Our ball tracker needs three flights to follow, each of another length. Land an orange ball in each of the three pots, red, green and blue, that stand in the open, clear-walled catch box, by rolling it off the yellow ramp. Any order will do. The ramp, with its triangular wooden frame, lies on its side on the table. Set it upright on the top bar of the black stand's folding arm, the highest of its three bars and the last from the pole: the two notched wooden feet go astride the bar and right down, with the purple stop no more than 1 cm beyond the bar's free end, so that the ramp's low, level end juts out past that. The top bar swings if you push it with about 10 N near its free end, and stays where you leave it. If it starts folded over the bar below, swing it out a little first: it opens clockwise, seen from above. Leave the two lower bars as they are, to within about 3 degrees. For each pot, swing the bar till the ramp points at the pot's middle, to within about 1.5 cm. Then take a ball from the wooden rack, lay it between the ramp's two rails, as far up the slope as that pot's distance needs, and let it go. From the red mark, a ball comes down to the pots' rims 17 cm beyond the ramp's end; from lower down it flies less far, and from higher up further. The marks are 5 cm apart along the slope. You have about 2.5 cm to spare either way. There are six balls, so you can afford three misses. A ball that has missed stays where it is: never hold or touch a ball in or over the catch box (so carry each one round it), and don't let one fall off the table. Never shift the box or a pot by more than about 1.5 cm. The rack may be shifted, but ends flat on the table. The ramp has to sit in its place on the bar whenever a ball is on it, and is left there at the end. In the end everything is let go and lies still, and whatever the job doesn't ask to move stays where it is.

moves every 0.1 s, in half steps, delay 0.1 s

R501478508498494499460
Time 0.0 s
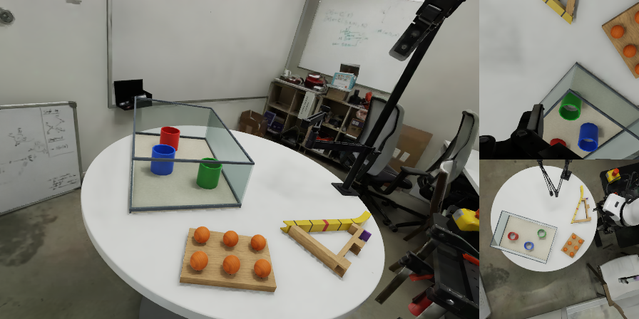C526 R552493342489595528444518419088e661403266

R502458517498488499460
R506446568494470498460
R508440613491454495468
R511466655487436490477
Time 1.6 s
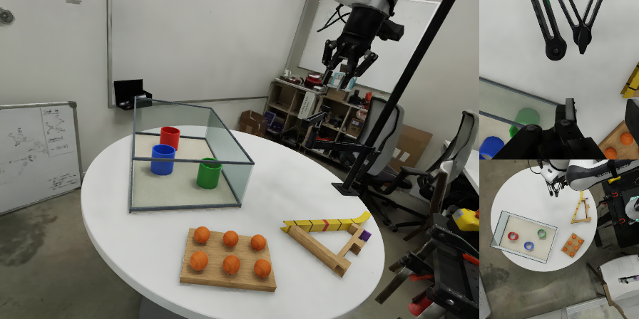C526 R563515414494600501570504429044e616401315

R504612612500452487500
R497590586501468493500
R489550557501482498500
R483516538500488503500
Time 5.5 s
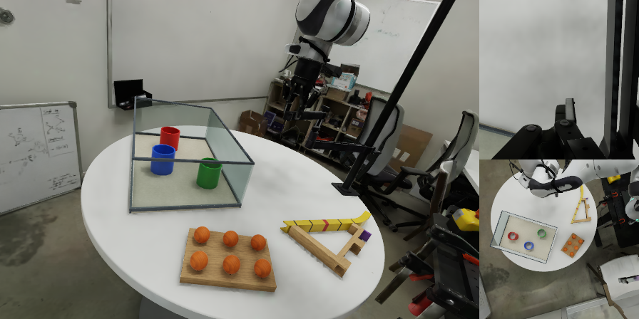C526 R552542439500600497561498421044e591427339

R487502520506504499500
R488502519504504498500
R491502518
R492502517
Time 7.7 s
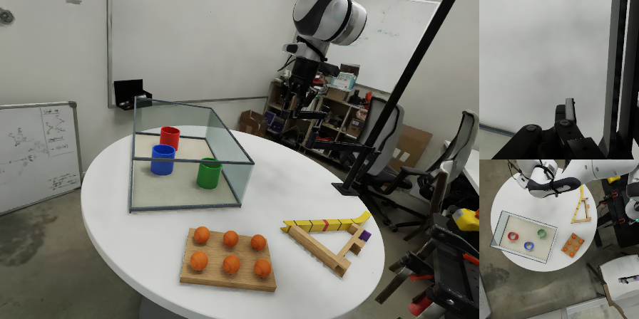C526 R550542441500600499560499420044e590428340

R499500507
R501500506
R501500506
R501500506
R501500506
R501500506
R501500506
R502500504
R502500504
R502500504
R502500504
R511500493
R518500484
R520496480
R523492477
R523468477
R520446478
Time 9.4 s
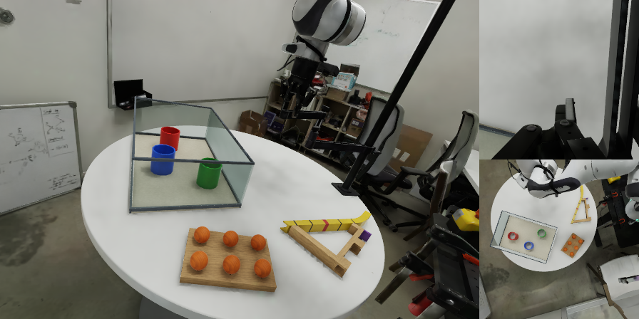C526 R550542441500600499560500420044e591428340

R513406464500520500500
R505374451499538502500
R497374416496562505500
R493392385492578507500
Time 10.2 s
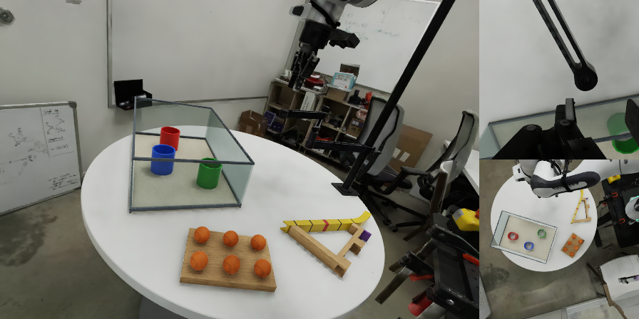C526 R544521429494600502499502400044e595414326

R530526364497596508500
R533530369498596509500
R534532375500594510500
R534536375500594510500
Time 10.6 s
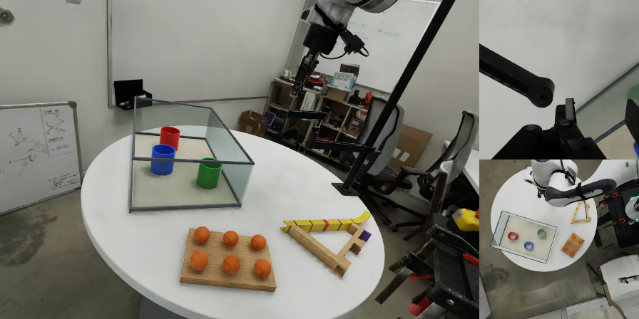C526 R544524417492599508450502414044e599408318

R536538379501594508500
R535542380501594508500
R534544385504592508500
R534548387504592508500
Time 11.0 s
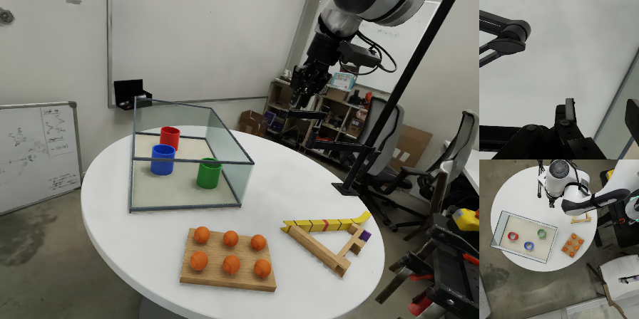C526 R546529407494599516414503450044e601404312

R536550389502592507500
R536554391502592507500
R537556394504592505500
R536558399503592502500
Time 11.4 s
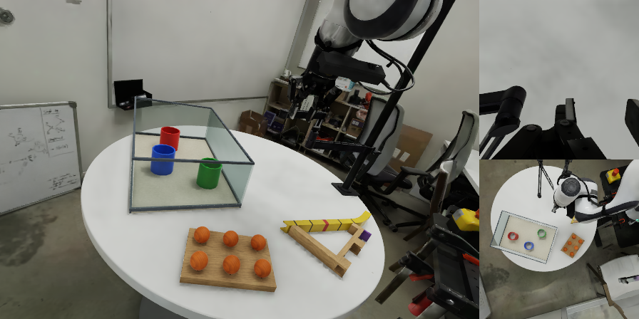C526 R547535398500597522400501498044e600403306

R539564404503594500500
R540568409504594498500
R546572414505594494500
R551576415502596491500
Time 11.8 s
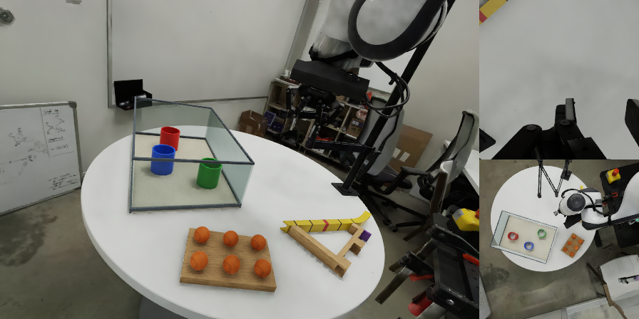C526 R548541389509597524411497546044e595405301

R553576415499596489500
R555576419500596487500
R552574424498596486500
R549572424497598485500
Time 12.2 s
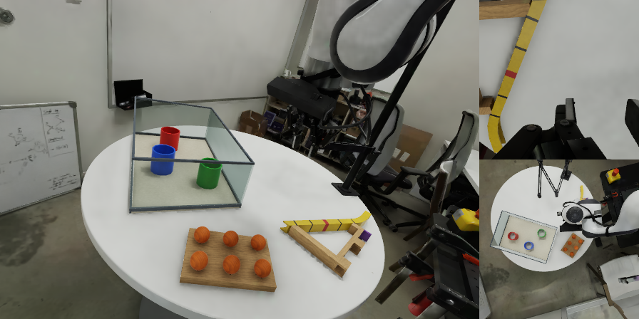C526 R551551380521596519444496583044e585411295

R549576424497598485500
R549576424495598484500
R550580425492598484500
R552582426491598485500
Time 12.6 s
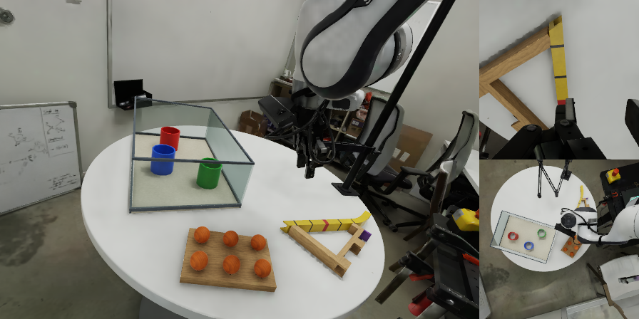C526 R554561372531595506492497600044e576419292

R555586429490598487500
R556588427488598486500
R555592426487596487500
R553594425486592489500
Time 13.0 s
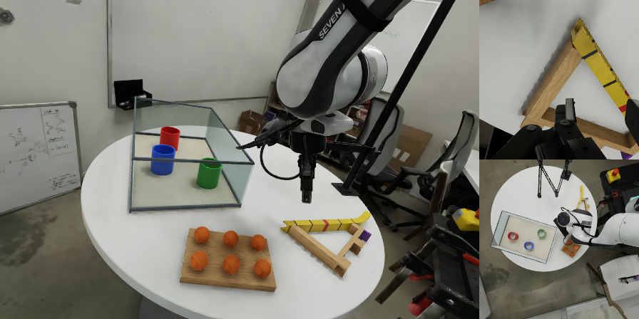C526 R559574364533594488541497591044e569428295

R546580434487572490500
R541564444488556493500
R531536453489534494500
R521514460490520497500e498506503
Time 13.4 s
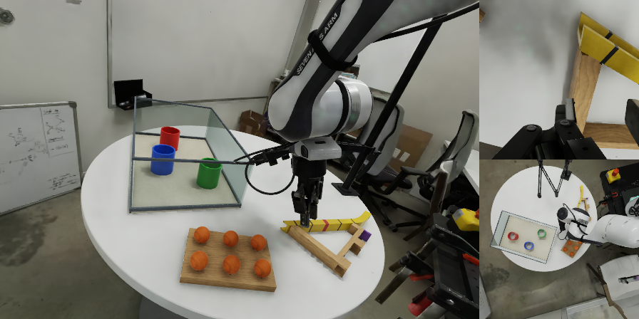C526 R564586360530592477567497574044e564435300

R515498464488512499500e502496497
R514492465490508500500
R517488468491504498500
R522488469491504498500
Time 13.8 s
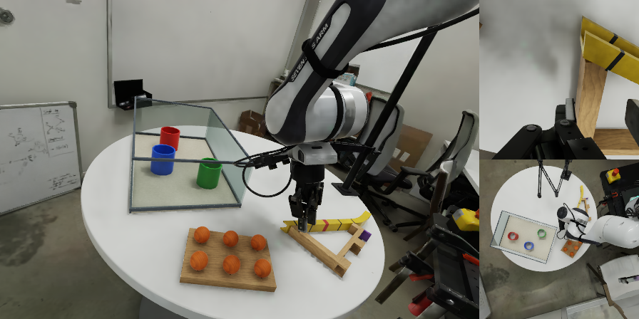C526 R563587359529592474569498572044e563437301

R521488473494502498500
R519490479
R514490483
R505492486
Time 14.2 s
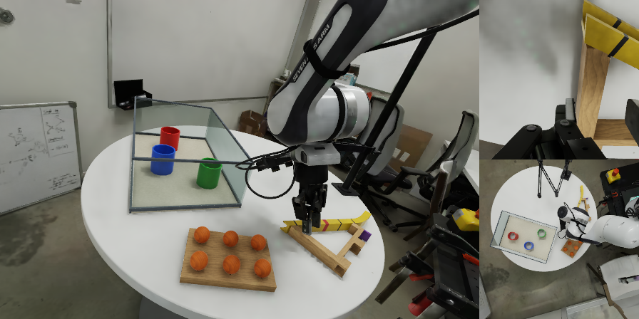C526 R566587356530591472570499571044e563437300

R499492492
R497494498
R499496502
hold
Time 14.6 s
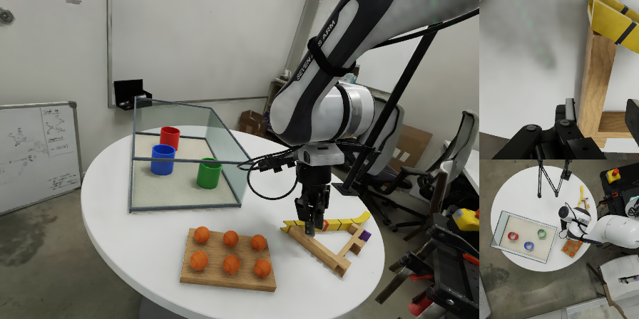C526 R565585355530591471570500571044e564435299

R500502503
R500504503
R499504504
R499504504
R499504504
R499504504
R499504504
R499504504
R506518499
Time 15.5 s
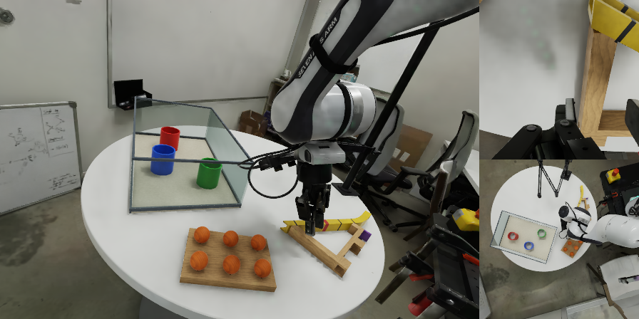C526 R565585355529591471570500571044e564435299

R511532493
R517548488
R521558486
R521558489
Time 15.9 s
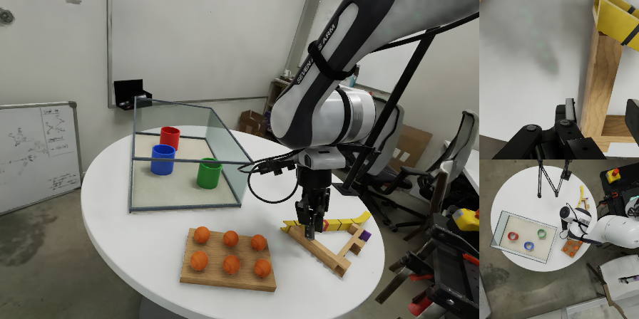C526 R566589353529591471570500572044e563437300

R520554490
R514538495e481536498
R506524499e486528495
R499514504
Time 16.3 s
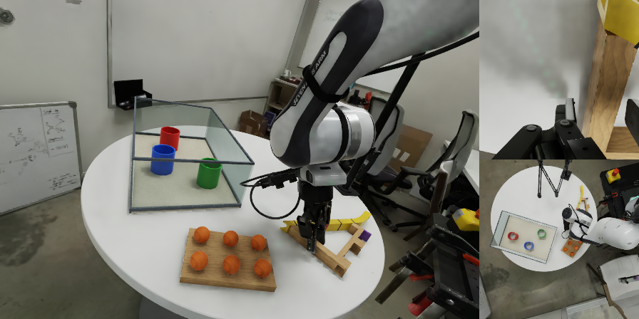C526 R569595351530591471570500571044e561440300

R495508506
R495506506
R495506506
R496506505500500500460
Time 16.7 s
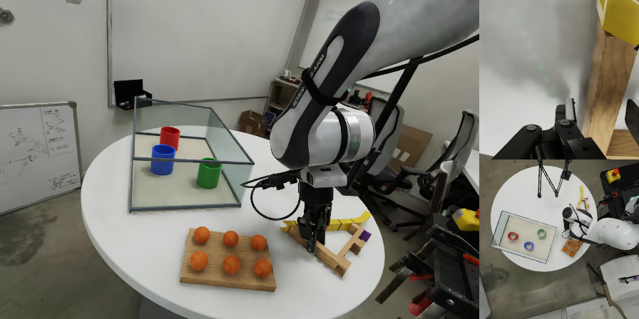C526 R569595351529591471570500571044e561441300

R499506504500500497460
R502504501500500497461e491514488
R501502498498500499470
R501500496498500499479
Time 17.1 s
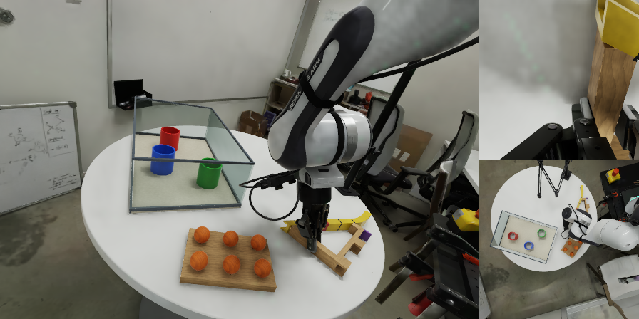C526 R569596352529591472570500571019e560443300

R501500496498500499481
R501500496498500499481
R501500496498500499481
hold
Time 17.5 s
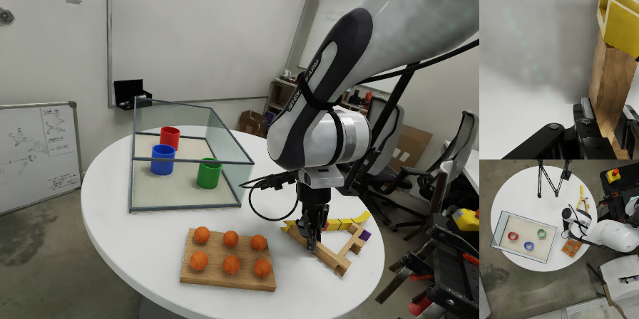C526 R569596352530591472570499572019e560443298

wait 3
R489480504502492504490
R476460512505484506490
R454438527514462518490
R435422538519446528490
R440424535521448532490
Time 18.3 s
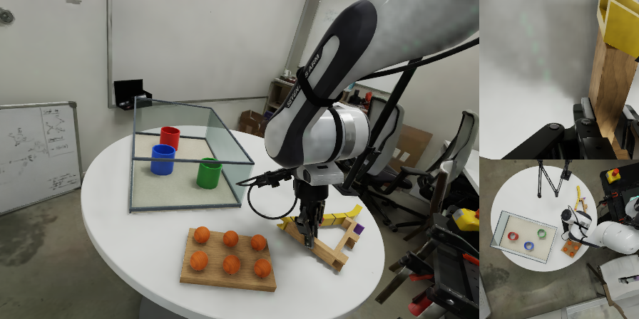C526 R563593356528594479559500581019e561441295

R460430522518456529490
R487448510511472521490
R504462505507486513490
R509472505504494508490
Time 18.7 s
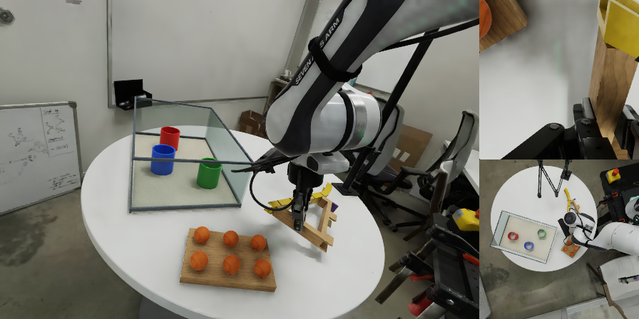C526 R557587358522597489543501590019e563435292

R506478505505498506490
R505480506505498506490
R502480507505498506490
R500482503504500505490
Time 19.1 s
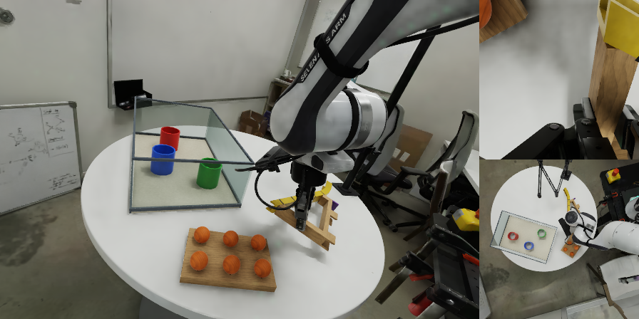C526 R558586359521597491542500591019e565433292

R498484499
R498490499
R500496500
hold
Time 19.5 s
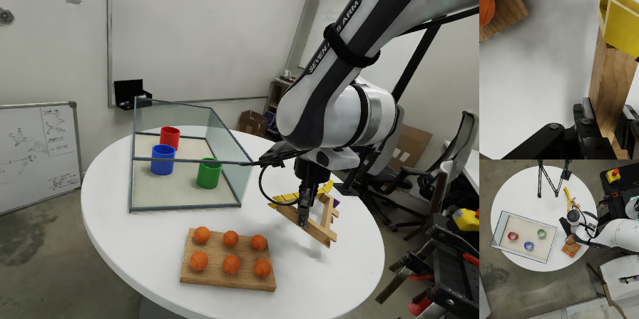C526 R558583358518598491542500591019e566430293

R500504503
R502506504
R499506504
R499506504
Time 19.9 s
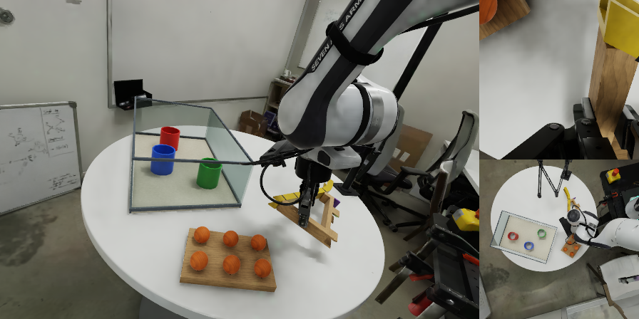C526 R558583358519598491542500591019e567430293

R499504504
R496504505
R496504505
R496504505
R490496510507490508490
R483490515512482514490
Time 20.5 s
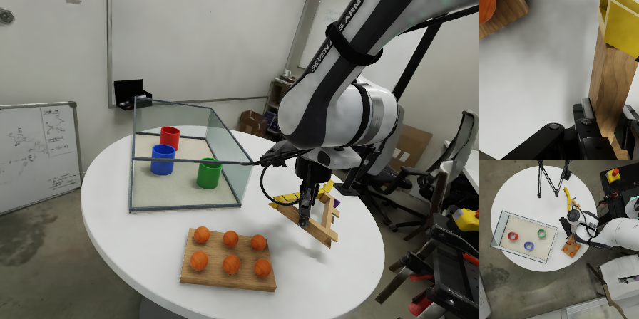C526 R558584359518598492541500591019e567430294

R476476517514466531490
R476462514512454547490
R485456506506454551490
R495448504503460548490
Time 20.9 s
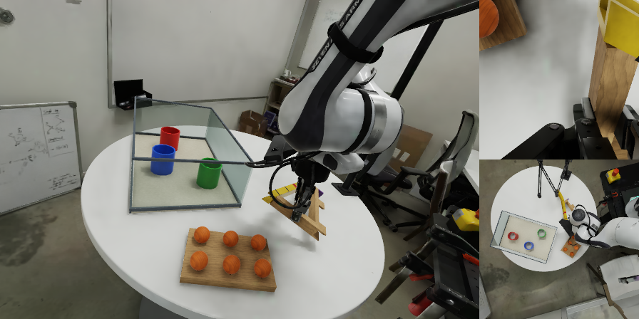C526 R553583363503600503522497597019e570427298

R499444504502464547490
R499446504502468542490
R500452500500466546490
R499460494501472538490
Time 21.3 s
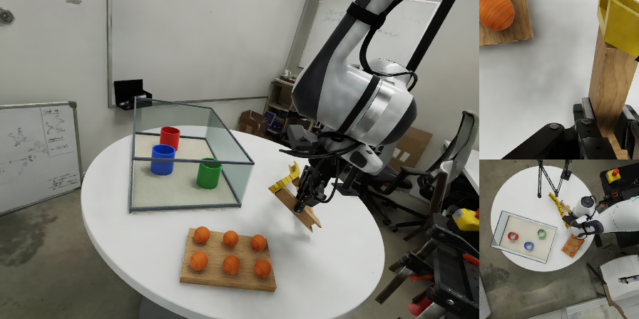C526 R553578366481598503506498600019e578420310

R497462490499464550490
R499464489494458564490
R505464491489452575490
R516464499485452582490
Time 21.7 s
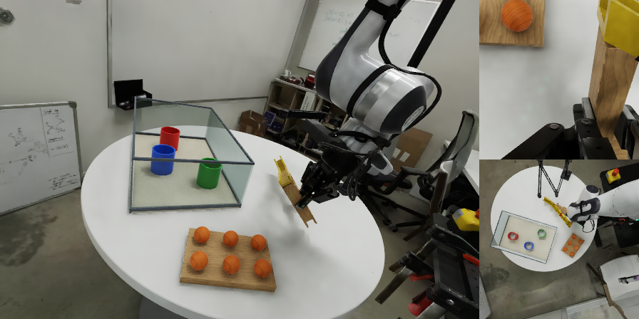C526 R553576365457590492485502599019e586417319

R524466506483456583490
R526482502479456582490
R527500498474456579490
R521528499474462566490e508630643
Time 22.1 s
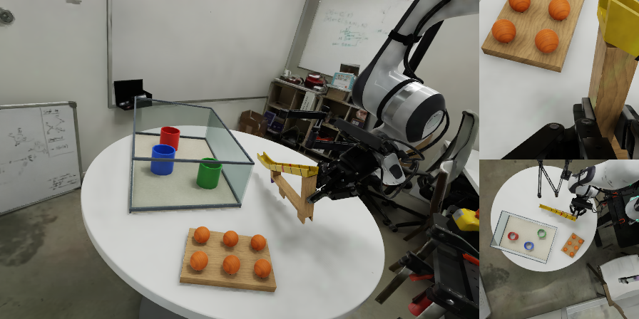C526 R558570366428563471463500593019e593422335

R517550498475466554490e504648632
R502558494482476536490
R489554491487484523490
R480534490493488512490
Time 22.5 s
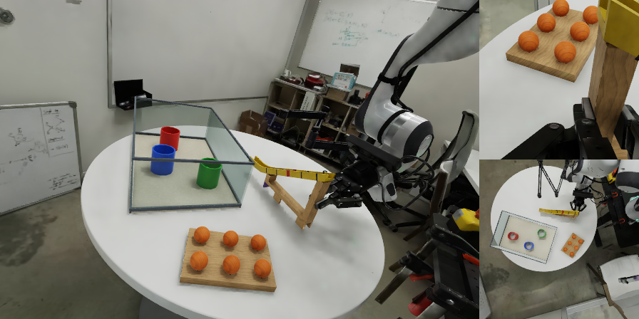C526 R563577367421544458453500588019e596435350

R477510490495490509490
R482502494498494506490
R488502493498496503490
R492502491
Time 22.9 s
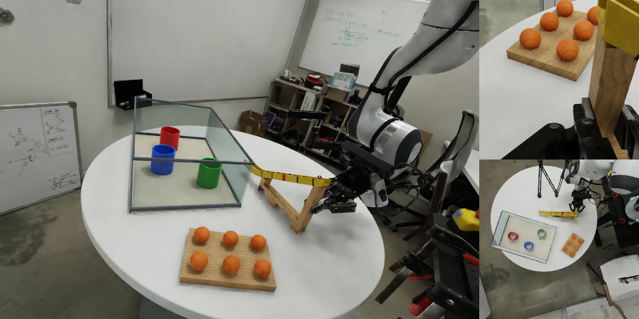C526 R561578367421542455451499587019e595440353

R495502491
R495502491
R495502491
R498502493
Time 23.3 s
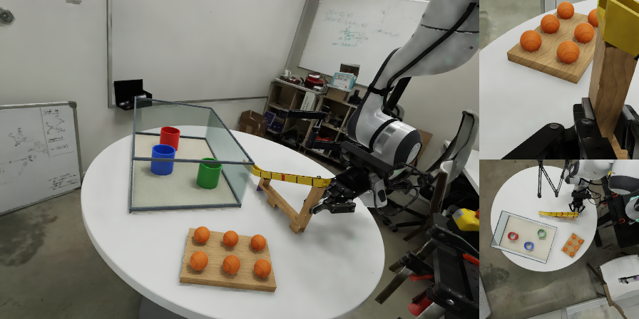C526 R561578366421540454450500587019e595441353

hold
hold
hold
hold
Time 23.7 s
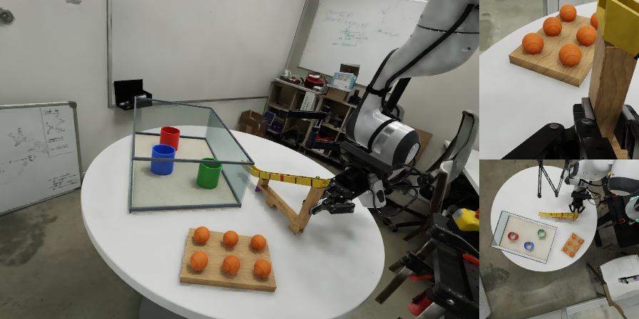C526 R560578366421540454449500586019e594441352

hold
hold
hold
R502502501500500500523
R502502501500500500523
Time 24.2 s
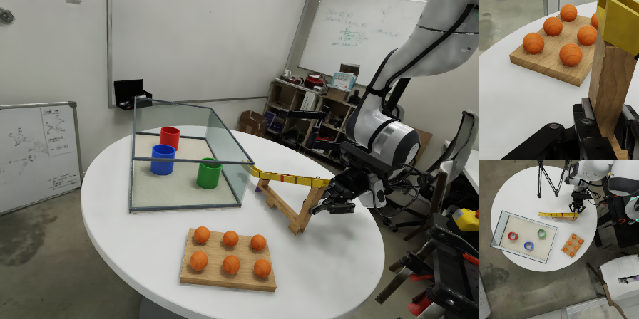C526 R560578366421540454449500586020e594442352

R502502501500500500523
R499498502500500500514
R513488513502500501505
R527478524
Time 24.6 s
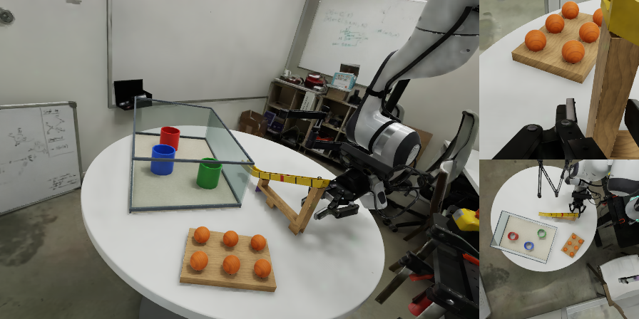C526 R561579366421540454449501586043e594442353

R546458528502500501513
R559440528499500502513
R562396515499500502510
R559358503
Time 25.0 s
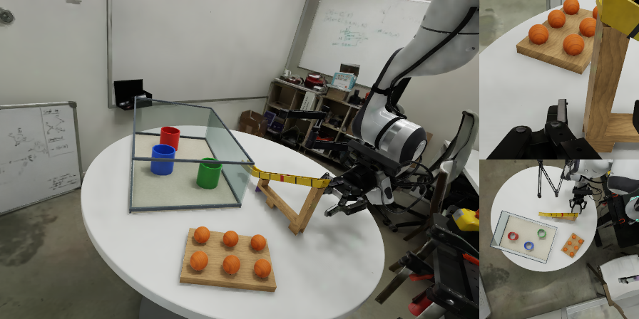C526 R570575370423542453448500585056e596438352

R550332488506486492500
R541316476514470483500e572324384
R521324470525452471500e569324359
R504344472534442463500
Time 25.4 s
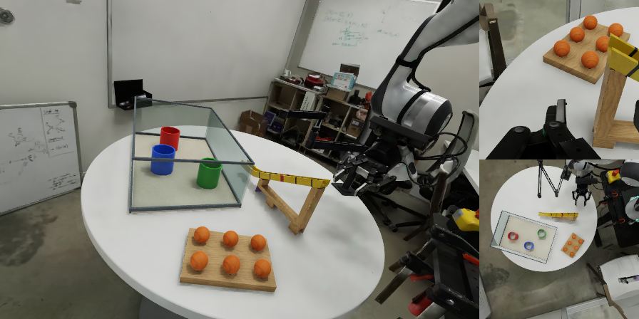C526 R580554370433548444435500576056e602423343

R486368476541436464500
R475388480547432466500
R456426494551432471500
R447458507553432478500
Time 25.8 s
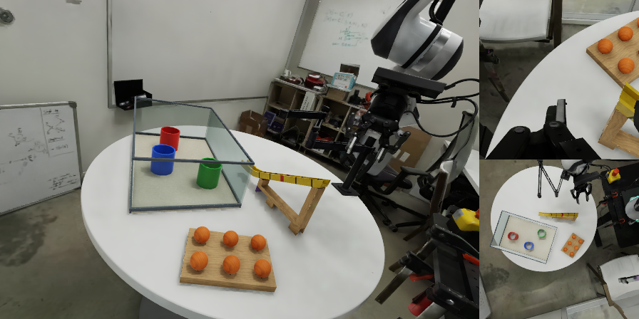C526 R577536369468571437411501546056e607407325

R441498517553432483500
R440526525557432486500
R441546533557430491500
R443554534558428497500
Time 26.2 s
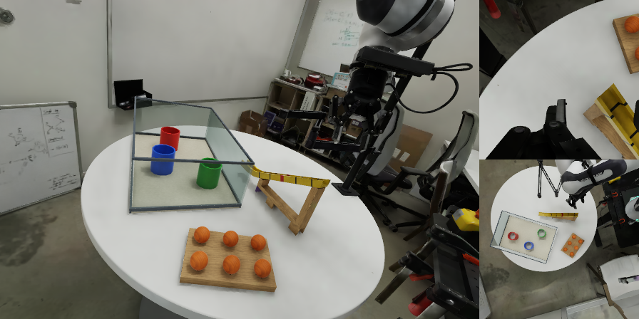C526 R567537372495588453401501512056e607403316

R446566534556426506500
R451576530555424510500
R458586528552428515500
R460590525548430517500
